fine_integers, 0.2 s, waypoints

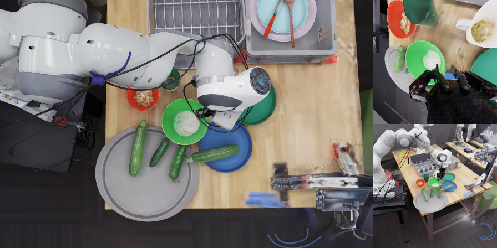R 612 -17 60, -32 -17 -93, 81 47 -36, 44. Camera 572 -171 1176, -2 10 -100, 99 16 0
61154,-1739,5971,-14581,-25206,4618,4448

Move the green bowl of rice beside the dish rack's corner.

60578,-2090,4305,-14674,-25359,4460,412
